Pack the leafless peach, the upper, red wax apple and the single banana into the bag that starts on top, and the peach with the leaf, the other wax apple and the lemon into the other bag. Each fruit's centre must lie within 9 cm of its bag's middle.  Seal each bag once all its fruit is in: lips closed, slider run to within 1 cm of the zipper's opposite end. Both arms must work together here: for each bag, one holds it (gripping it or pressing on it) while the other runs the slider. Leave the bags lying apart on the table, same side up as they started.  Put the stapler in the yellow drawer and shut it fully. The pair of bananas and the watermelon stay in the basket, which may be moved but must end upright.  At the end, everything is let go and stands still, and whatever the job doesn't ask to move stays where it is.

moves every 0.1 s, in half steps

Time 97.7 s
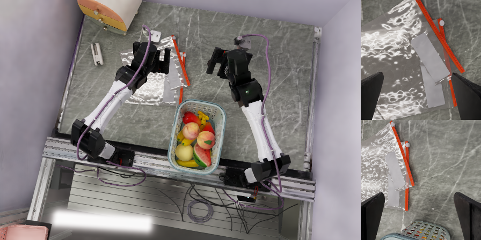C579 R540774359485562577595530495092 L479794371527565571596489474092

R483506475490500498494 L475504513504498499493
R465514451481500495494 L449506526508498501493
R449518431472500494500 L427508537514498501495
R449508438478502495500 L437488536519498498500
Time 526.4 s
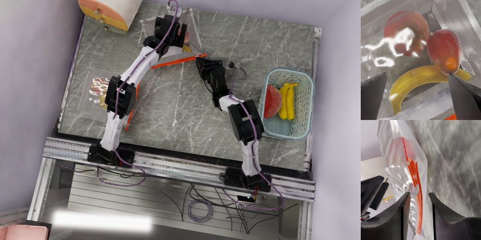C579 R523834387476535591509594467026 L493821410520568571596500473083

R501496502 L493538498493496501500
L492538496493496501500
L492538496493496501500
L492538496493496501500
L492538496493496501500
R500498503 L492538496493496501500
L492538496493496501500
R500498503500500500494 L492538496493496501500
R500500503500500500494 L493538495493496501500
R500500500500500500489 L492538496493496501500
R500502500500500500489 L492538496493496501500
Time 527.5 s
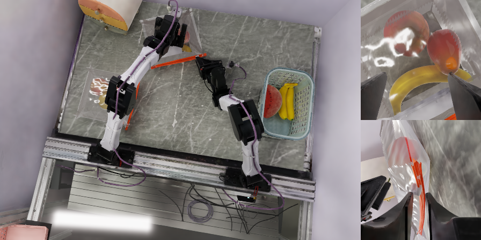C579 R522833387476534591509594467016 L493821410520568571596500473083

R500502500500500500490 L492538496492496499500
R500500500500500500493 L492538496492496499500
R500498500500500500494 L492538496493496501500
R500498500500500500495 L492538496493498501500
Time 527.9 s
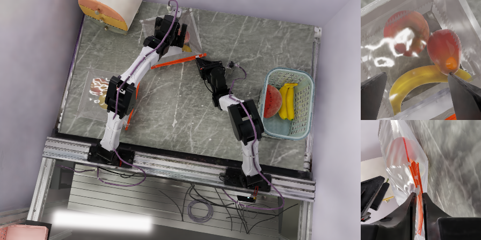C579 R522834387476535591509594466010 L493821411520568571596500473083

R500498500500500500495 L492538496493496501500
R500498500500500500504 L492538496493496501500
L492538496490496500500
L492538496491498502500
L493538495493496501500
L493536498493496501500
L493538498493496501500
L492538496490496500500
L492538496490498500500
L492538496492496499500
L493536498493498501500
L493536498493496501500
L492538496490496500500
L493538495490498500500
R485498497 L492538496493498501500
R468498493 L493536498493498501500
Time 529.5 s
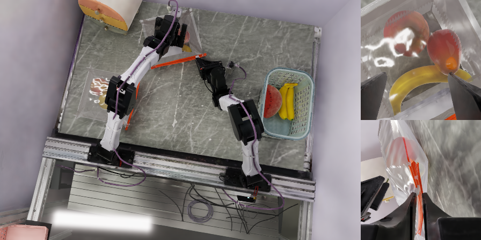C579 R522834387476535591509594466010 L493821411520568571596500473083

R469498494 L493536498493496501500
R461498493 L493538495490498500500
R462498492 L492538496490498500500
R464498493 L492538496493496501500
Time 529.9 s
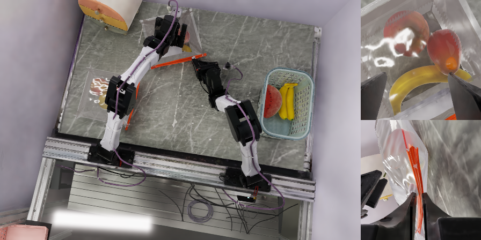C579 R518834386476536590509593466010 L493821411520568571596500473083

R471498496 L493536498493496501500
R473498496 L493536498493496501500
R475498497 L492538496490498500500
R472498497 L492538496490498500500
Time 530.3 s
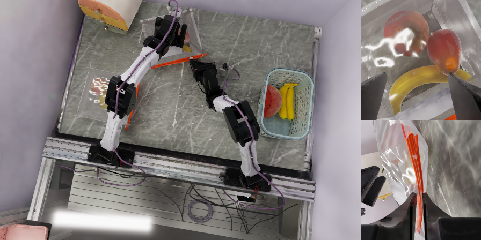C579 R515834385477536590510593465010 L493821411520568571596500473083

R471498496 L492538496493498501500
R471498496 L493536498493496501500
R473498496 L493536498493496501500
R479498499 L492538496490498500500
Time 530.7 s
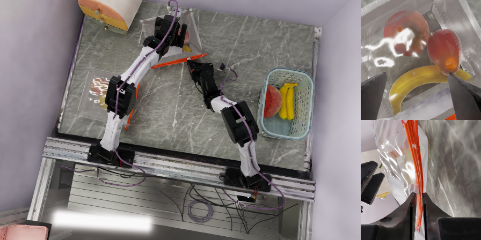C579 R512834385477536590510593465010 L493821411520568571596500473083

R484498500 L492538496490498500500
R487498500 L493538495492498499500
R488498502 L493536498493496501500
R488498502 L493536498493496501500
R490498500 L492538496491496502500
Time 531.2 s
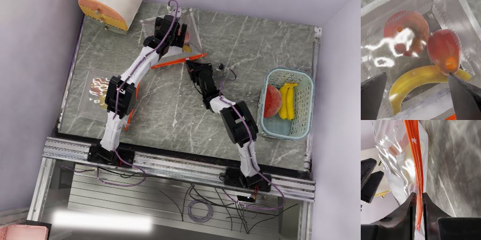C579 R511834384476536590510593465010 L493821411520568571596500473083

R494498502 L492538496490496500500
R500498503 L493538495490498500500
R501498504 L493536498493498501500
R504498505 L493536498493498501500
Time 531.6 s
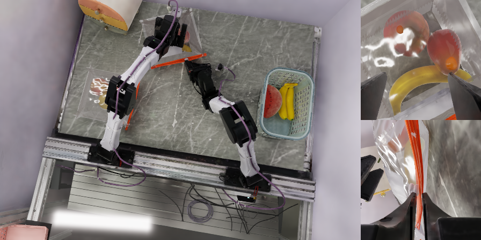C579 R510834384476535590510594466010 L493821411520568571596500473083

R504498505 L493536498493496501500
R504498502 L493536495492498499500
R504498502 L493536495492498499500
R504498502 L493536495490498500500
R504498502 L492536494490498500500
R504498502 L492536494490498500500
R504498502 L493536495491496502500
R475498495 L492536496491496502500
R447498489 L492536496493498501500
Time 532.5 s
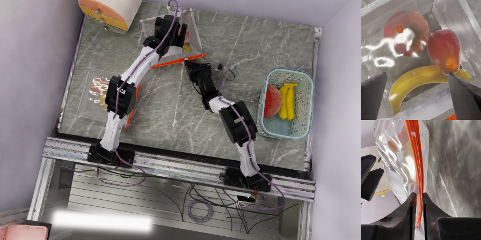C579 R509834384476535591510594466010 L493821411519567571596500473083

R428498484 L493536495490498500500
R418496479 L492536494490498500500
R417496477 L491536492490498500500
R417498477 L491536492490498500500
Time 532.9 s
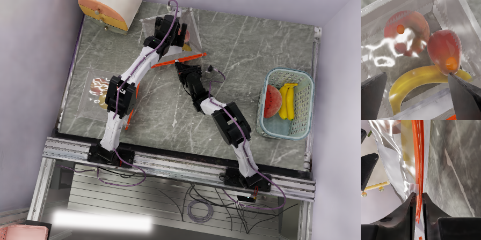C579 R497834382475534591509594467010 L493821411519567572596500474083

R411498477 L491536492490498500500
R410496475 L491536492490498500500
R417496477 L492536491490498500500
R427496480 L492536491488498502500
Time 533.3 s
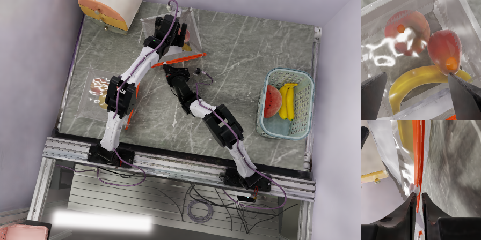C579 R484834379475534591509594467010 L493821412519567572597501474083

R449498485 L492536491488498502500
R457498486 L492536491488498502500
R463498486 L492536491488498502500
R463498486500500500500 L492536491488498502500
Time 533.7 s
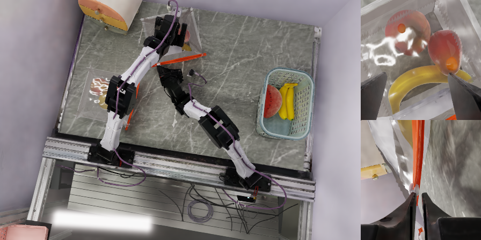C579 R477834378476534591509594467010 L493821412519567572597501474083

R465498485 L492536491488498502500
R470498486 L492536491488498502500
R473498486 L492536491488498502500
R472498484 L492536491488498502500
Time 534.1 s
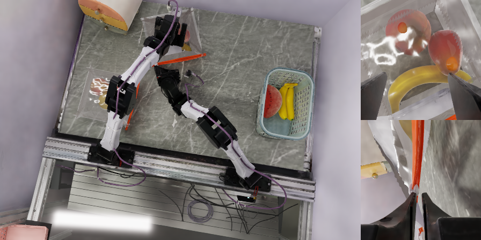C579 R475834378477533591508594468010 L493821412519566572597501474083

R468498483 L492536491488498502500
R462498479 L492536491488498502500
R461498478 L492534491488498502500
R463498476497494500500 L492534491488498502500
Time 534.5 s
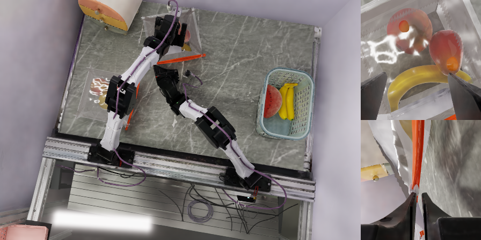C579 R474834378479533592508594468010 L493821412519566572597501474083

R464498475497492500500 L494534489488498502500
R466498474497490500500 L492534491488500502500
R467498473497490500500 L494534489488500502500
R467498473497490500500 L493534488488500502500
R467498473497490500500 L494534489488500502500
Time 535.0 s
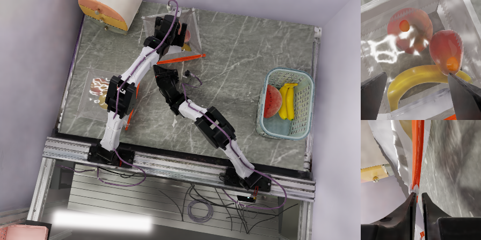C579 R474834378480533592507594468010 L493821412519566572597501475083

R469498474497490500500 L493536488488500502500
R470498476497490500500 L492534491488500502500
R471498477497490500500 L494534489488500502500
R471498477497488500500 L494534489488500502500
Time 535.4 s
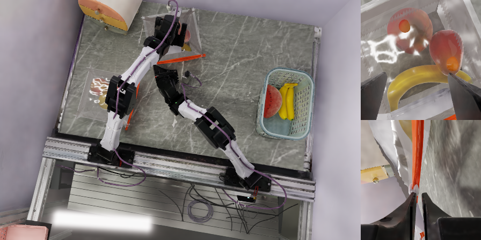C579 R474834378482533592507594467010 L493821412519566572597501475083

R472498479497488500500 L494534489488500502500
R474498477498488501500 L492534491488500502500
R475498479498488501500 L494534489488500502500
R475498479498488501500 L494534489488500502500
R475498479498488501500 L494534489488500502500
R475498479498488501500 L494534489488500502500
R475498479498488501500 L494534489488500502500
R475498479498488501500 L492534491488500502500
R475498479498490501500 L494534489488500502500
R475498479498490501500 L494534489488500502500
R475498479498488501500 L492534491488500502500
R476498481498488501500 L494534489488500502500
R476498481498488501500 L494534489490500500500
R483498485498488501500 L492534491490500500500
R491498492498488501500 L492534491488500502500
R497500497498488501500 L494534489488500502500
R501500502498488501500 L494534489488500502500
R505500503498488501500 L492534491490500500500
R504500502498488501500 L492534491490500500500
R504500502498488501500 L492534491488500502500
R504500502498490501514 L494534489488500502500
R504500502498490501511 L494534489490500500500
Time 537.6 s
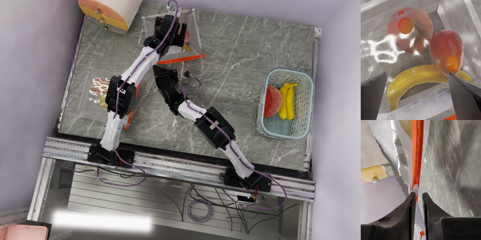C579 R471834377477534591508594467017 L493821412519567572597501475083

R505500503500490500509 L494534489490500500500
R535500521502506496500 L494534489490500500500
R561500540502518493500 L494534489490500500500
R562502538502520493500 L494534489488500502500
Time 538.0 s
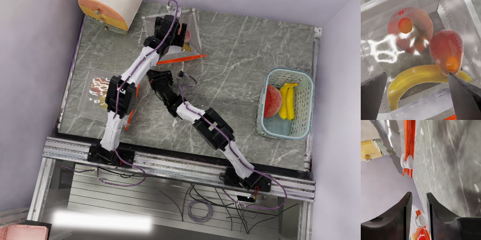C579 R467834373467535588509594466021 L493821412519567572597501475083

R560500536502522493500 L492534491488500502500
R550498526502522496500 L494534489490500500500
R529494513502516496500 L494534489490500500500
R522494508502514499500 L494534489490500500500
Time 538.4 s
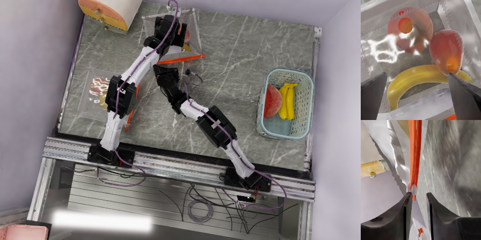C579 R474834378475535590509594466021 L493821412519567572597501475083

R519496505499514498500 L494534489488500502500
R518498503499514498500 L492534491488500502500
R517498505500512500500 L494534489488500502500
R513500503499510498500 L494534489490500500500
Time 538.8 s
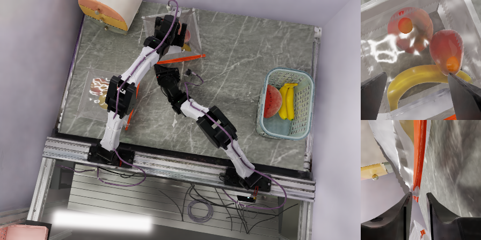C579 R475834378477534591508594467021 L493821412519567572597501475083

R511502501497508500500 L492534491490500500500
R510502502497508500500 L492534491488500502500
R510502502498508501500 L492534491490500500500
R508502501498508501500 L494534489488500502500
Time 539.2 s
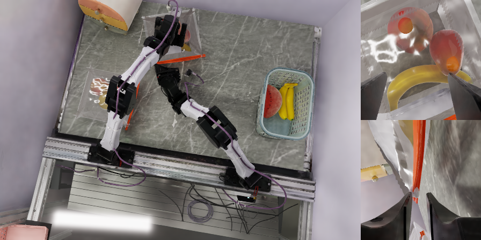C579 R476834379478534591508594467021 L493821412519567572597501475083

R506502501 L494534489490500500500
L494534489490500500500
L494534489488500502500
L494534489488500502500
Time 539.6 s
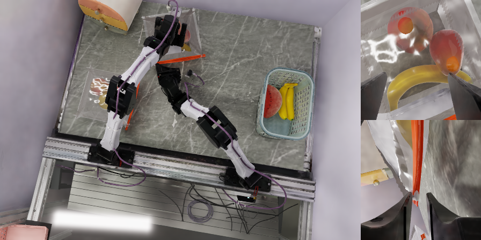C579 R477834379481535592507594466021 L493821412519567572597501475083

R496500498 L494534489488500502500
R496498498 L492534491488500502500
R496498498 L494532489490500500500
R496498498 L494534489488500502500
R496498498 L494534489488500502500
R496498498 L494534489488500502500
R496498498500498500495 L492532491490500500500
R496500498500498500495 L494532489490500500500
R496500498500498500495 L494534489488500502500
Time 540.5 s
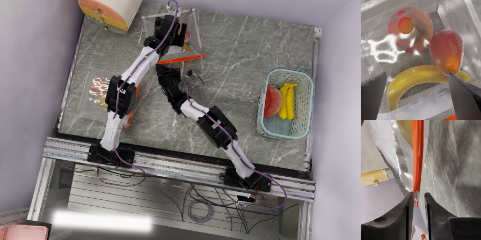C579 R477834379481535592507594466017 L493821412519567572597501475083

R496500498500498500495 L494534489488500502500
R496500498500498500495 L492532491488500502500
R496500498500498500495 L492532491490500500500
L494532489490500500500
